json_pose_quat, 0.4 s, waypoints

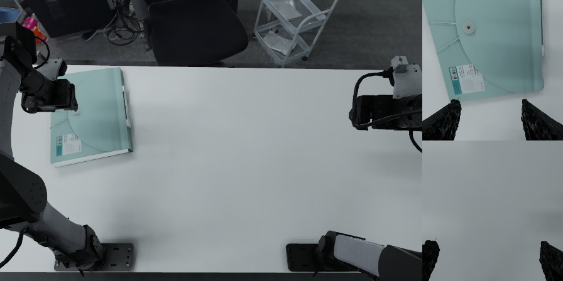R 274 -353 310, 47 0 -88, -1 -100 0, 94. L 356 391 202, 20 1 -98, 9 -100 0, 58. Camera -33 15 809, 44 -2 -90, 0 -100 2
{"right": {"position": [0.274, -0.353, 0.310], "rotation": [0.000, 0.971, -0.005, 0.240], "gripper": 0.094}, "left": {"position": [0.356, 0.391, 0.202], "rotation": [0.002, -0.994, -0.044, -0.103], "gripper": 0.058}}

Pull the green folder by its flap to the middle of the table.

{"left": {"position": [0.440, 0.445, 0.092], "rotation": [0.032, -0.992, -0.116, -0.048], "gripper": 0.038}}
